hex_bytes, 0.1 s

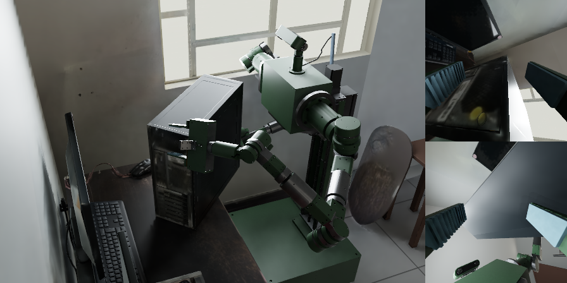R 37 1086 1663, -42 -49 -76, 36 68 -64, 86. L -124 795 1172, -79 21 57, 6 -91 42, 85. Camera 1201, 0 56 83, 100 0 0

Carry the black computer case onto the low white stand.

8128257E77FC80585100E7F780A7F580680C828001
